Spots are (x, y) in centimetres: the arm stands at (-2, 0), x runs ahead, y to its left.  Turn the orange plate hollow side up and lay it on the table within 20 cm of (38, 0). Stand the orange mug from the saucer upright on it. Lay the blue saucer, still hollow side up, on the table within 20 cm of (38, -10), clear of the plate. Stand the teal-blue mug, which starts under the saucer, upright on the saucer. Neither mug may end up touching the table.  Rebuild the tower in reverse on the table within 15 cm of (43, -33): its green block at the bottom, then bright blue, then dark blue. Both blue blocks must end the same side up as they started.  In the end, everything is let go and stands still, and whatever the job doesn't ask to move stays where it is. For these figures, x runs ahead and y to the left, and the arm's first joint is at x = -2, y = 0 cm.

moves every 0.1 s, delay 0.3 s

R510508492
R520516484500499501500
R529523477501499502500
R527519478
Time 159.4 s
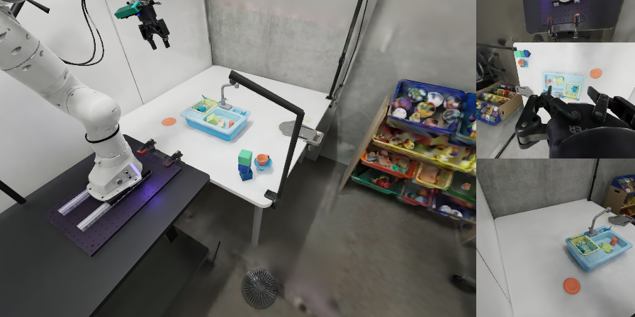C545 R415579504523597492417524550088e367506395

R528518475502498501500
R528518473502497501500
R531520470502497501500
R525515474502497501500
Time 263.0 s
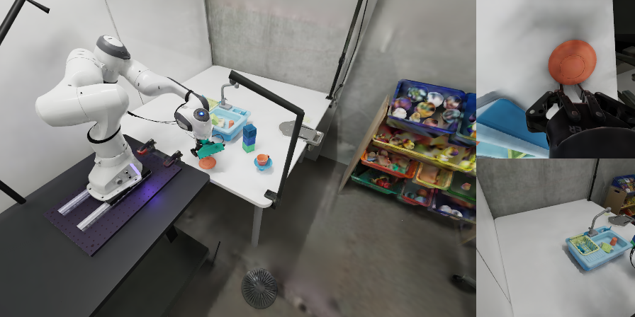C545 R452708463488596525412501453038e362584483

R525510466494498499500
R525512465493498499500e525521502
R527511461493498499500
R527511463493499499500
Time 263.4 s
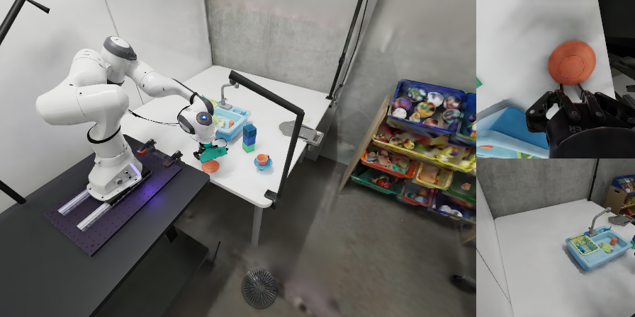C545 R457708457489596525410501457038e369585484

R525513464494499499500
R524511465493499499500e525520500
R526512463493499499500
R525514463493500500500
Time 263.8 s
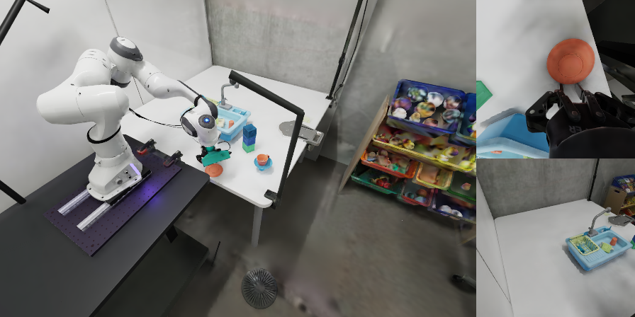C545 R462708450491597524408501460038e375585484

R525515462493499500500e531523498
R526517461493500500500e534522498
R522517465494499500500
R517518471494498501500e525520497
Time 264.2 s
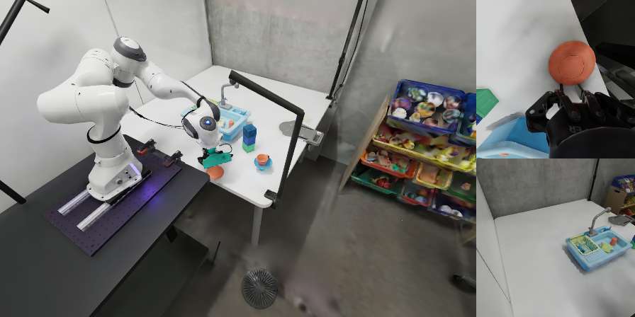C545 R465708446493597523407502463038e379585484

R516516474494497501500e522518497
R514515475494497501500e520517497
R515513474494497501500
R514512475494497501500
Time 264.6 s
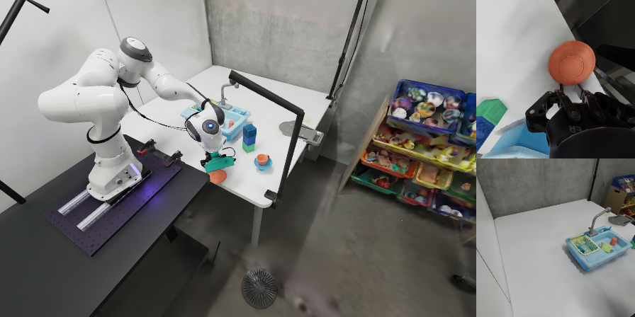C545 R469708440494597523405502468038e385585484

R500500500500500500500
R500500500
R496500507
R496500507
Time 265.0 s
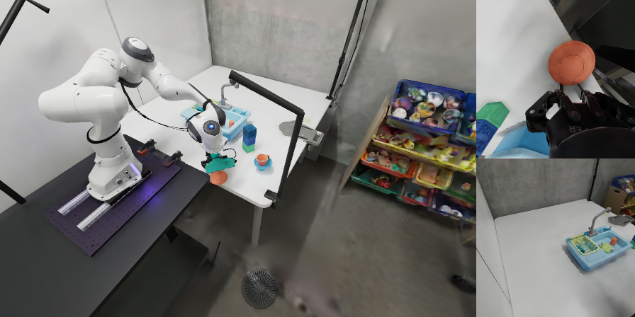C545 R470708438494597523405502469038e387585483

R496500507
R497500505
R497500504
R498500503
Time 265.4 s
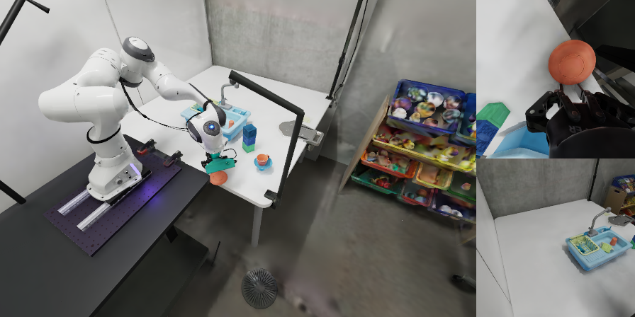C545 R470708438494597523405502469038e388585483

R498500502
hold
hold
R501500497
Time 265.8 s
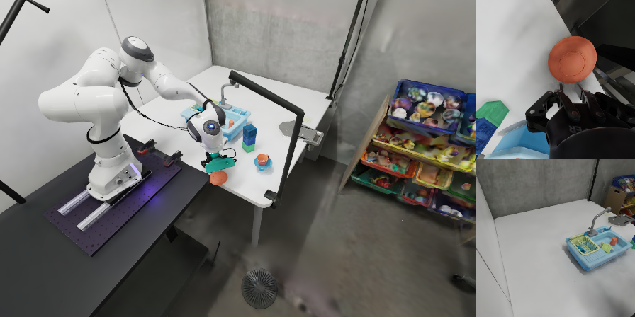C545 R470708440494597524405502469038e387584483

R501500497
R502500497
R502500498
R502500498
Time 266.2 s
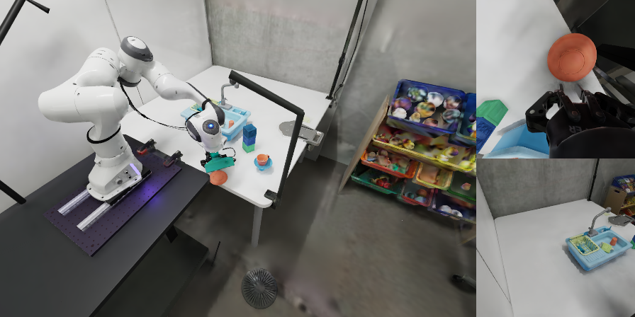C545 R469708440494597524405502468038e386584484

R502500498
R503500496
R504500493499499500500
R506500491
R507500490499498501500
R507500489
R507500489500497502500
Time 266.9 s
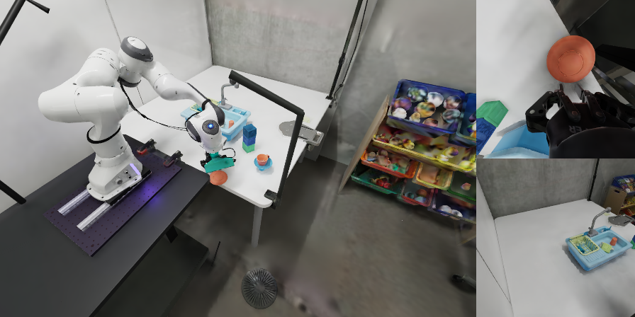C545 R469708439494597523405502469038e386585484

R507500489500496502500
R507500490501495503500
R506500493501495503500
R505500496501495503500
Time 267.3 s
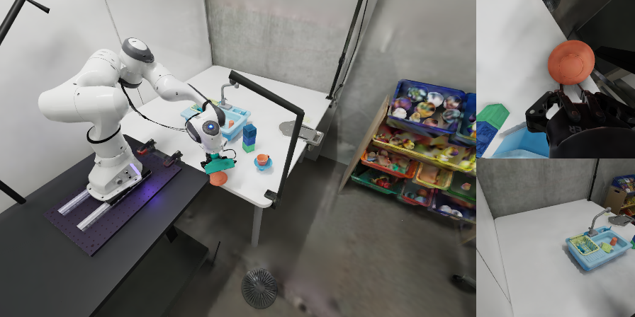C545 R470708437495597522405502470038e387586484

R504500498501495503500
R502500499500495502500
R502500499500496502500
R502500499500497502500
